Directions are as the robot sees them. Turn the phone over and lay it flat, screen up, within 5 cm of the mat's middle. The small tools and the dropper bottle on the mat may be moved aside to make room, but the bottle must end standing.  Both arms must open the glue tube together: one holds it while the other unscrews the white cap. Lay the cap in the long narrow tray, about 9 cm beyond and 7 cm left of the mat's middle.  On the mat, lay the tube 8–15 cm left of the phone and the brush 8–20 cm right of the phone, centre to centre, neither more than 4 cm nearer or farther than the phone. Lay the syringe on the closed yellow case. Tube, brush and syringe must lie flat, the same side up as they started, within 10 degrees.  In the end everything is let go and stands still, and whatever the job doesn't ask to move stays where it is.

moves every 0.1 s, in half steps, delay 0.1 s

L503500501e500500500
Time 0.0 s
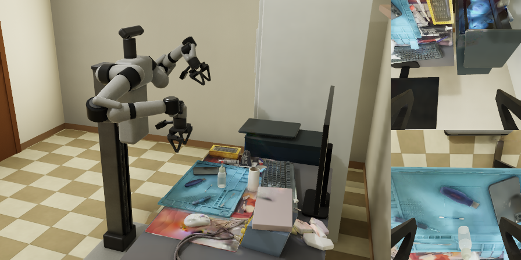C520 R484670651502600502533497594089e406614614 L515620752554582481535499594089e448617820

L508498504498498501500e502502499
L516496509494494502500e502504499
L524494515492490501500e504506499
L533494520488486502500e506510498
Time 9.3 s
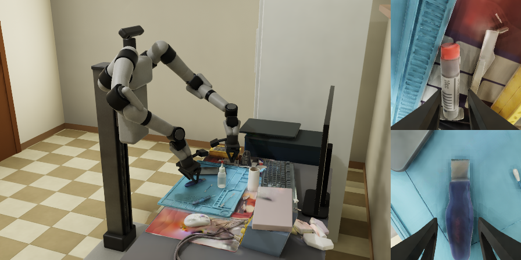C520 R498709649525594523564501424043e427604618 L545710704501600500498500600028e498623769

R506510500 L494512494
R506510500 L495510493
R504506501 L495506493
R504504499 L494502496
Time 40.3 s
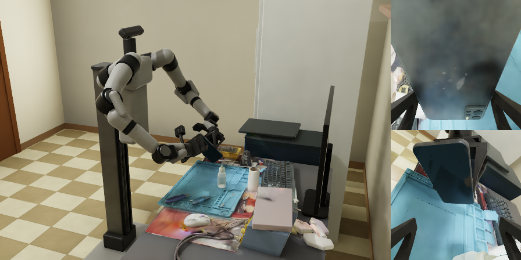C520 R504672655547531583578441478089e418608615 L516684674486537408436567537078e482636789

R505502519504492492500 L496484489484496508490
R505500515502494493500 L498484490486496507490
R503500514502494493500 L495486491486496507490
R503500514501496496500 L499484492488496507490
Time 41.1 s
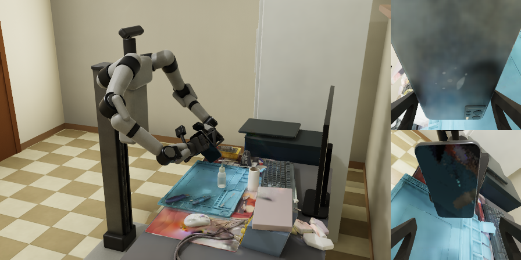C520 R506672659544527585575437481089e420611616 L515681672487524404429566526078e480640788

R502500512 L498490494492498503490
R504502511 L500488494492498503490
R503500514 L500488494492498503490
R503500514501498497500 L499486492491498503490
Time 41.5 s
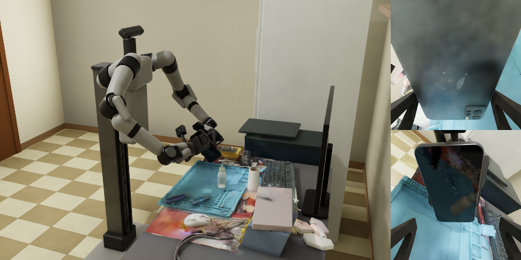C520 R506672661544526586575437481089e420612616 L515681672488520403428565523078e479641787

R503498514 L500488494491498505490
R503500514 L500488494491500505490
R503500514 L500488494492500503490
R502502512499498498500 L500488494494498502490
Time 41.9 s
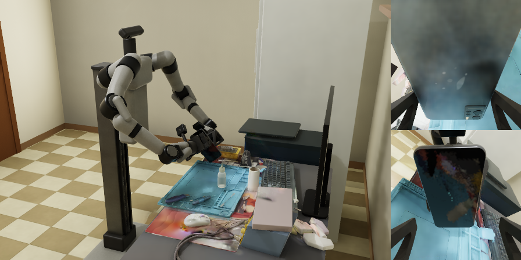C520 R507671662544526586575436481089e420612616 L515681672488517402426564520078e479642787

R502500510 L498490494
R500500506 L498488494
L498488494
L500488494
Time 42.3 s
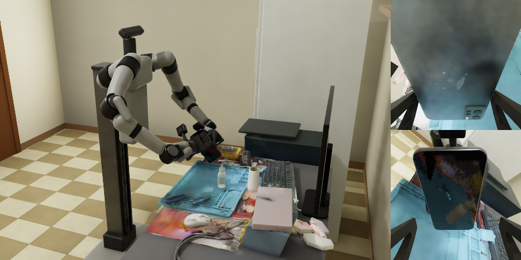C520 R507671663544526586574436482089e421612617 L515680671489515402425564519078e478642786

L501492496
L499496498
L499496498
hold
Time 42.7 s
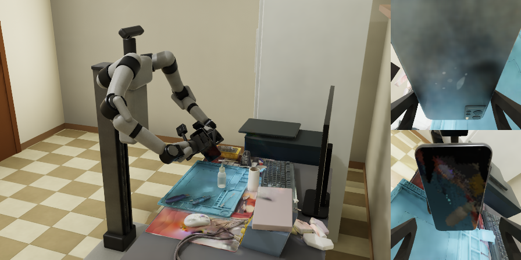C520 R507671664543526586574436482089e421612617 L515679671489515402425564518078e478642786

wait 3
R503500508
R504502516
R506500521
R502502518501500497500
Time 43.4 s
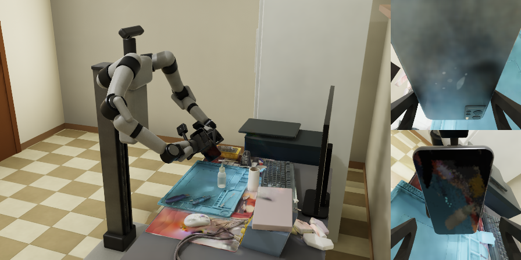C520 R508671666544525586574435482089e421613617 L515679671489514402425564518078e478642786

R500504517
R501504515
R505500513
R502502512
